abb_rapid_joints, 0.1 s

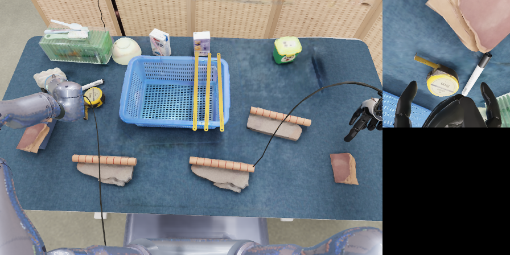R joints 51 -41 16 -95 68 38 -99, 365 -450 122, -6 57 -82, 73 -53 -42, 90, tips -37 79 129, -49 153 135, -46 76 90, -56 72 72, -63 75 50. L joints -61 -81 -22 -61 -34 55 71, 526 429 87, 18 -31 -93, 79 62 -5, 89, tips 30 77 130, 44 152 136, 39 78 83, 46 78 64, 56 80 46. Camera 18 2 826, 46 1 -89, 0 -100 -2
T_ROB_R: MoveAbsJ [51.3,-41.2,15.9,-95.1,68.4,38.4,-99.3], vmax, fine, tool0;
T_ROB_R: g_MoveTo 90.2;
T_ROB_R: Set_thumb [-37.4,78.8,129.5];
T_ROB_R: Set_index [-48.8,152.5,134.9];
T_ROB_R: Set_middle [-45.8,75.7,89.8];
T_ROB_R: Set_ring [-56.0,72.3,72.1];
T_ROB_R: Set_little [-63.4,74.6,50.5];
T_ROB_L: MoveAbsJ [-60.7,-80.9,-21.7,-61.5,-33.6,55.4,70.6], vmax, fine, tool0;
T_ROB_L: g_MoveTo 89.5;
T_ROB_L: Set_thumb [29.7,77.1,130.3];
T_ROB_L: Set_index [44.3,152.0,136.2];
T_ROB_L: Set_middle [38.6,78.4,82.6];
T_ROB_L: Set_ring [46.3,78.4,63.6];
T_ROB_L: Set_little [56.4,80.3,46.3];

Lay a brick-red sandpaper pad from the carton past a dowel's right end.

T_ROB_R: g_MoveTo 96.0;
T_ROB_R: Set_thumb [-37.3,79.2,129.2];
T_ROB_R: Set_index [-48.9,151.9,135.0];
T_ROB_L: MoveAbsJ [-59.0,-82.5,-24.8,-57.9,-38.4,64.9,63.0], vmax, fine, tool0;
T_ROB_L: g_MoveTo 96.0;
T_ROB_L: Set_thumb [29.5,77.9,129.8];
T_ROB_L: Set_index [44.3,151.9,136.2];
